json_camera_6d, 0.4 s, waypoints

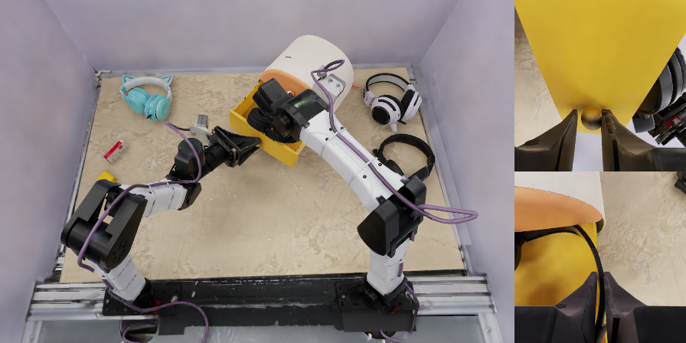R 141 -114 803, 52 -28 81, 75 60 -27, 7. L -8 -80 851, 72 -57 40, 8 -50 -86, 22. Camera 898, -1 -40 -92
{"right": {"position": [0.141, -0.114, 0.803], "rotation": [0.409, -0.749, -0.521, 0.751, 0.601, -0.273], "gripper": 0.007}, "left": {"position": [-0.008, -0.080, 0.851], "rotation": [-0.690, -0.653, 0.312, 0.083, -0.499, -0.862], "gripper": 0.022}}

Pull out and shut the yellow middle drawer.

{"right": {"position": [0.129, -0.121, 0.833], "rotation": [0.298, -0.710, -0.638, 0.768, 0.575, -0.281], "gripper": 0.000}, "left": {"position": [-0.009, -0.084, 0.848], "rotation": [-0.703, -0.644, 0.302, 0.070, -0.485, -0.872], "gripper": 0.000}}
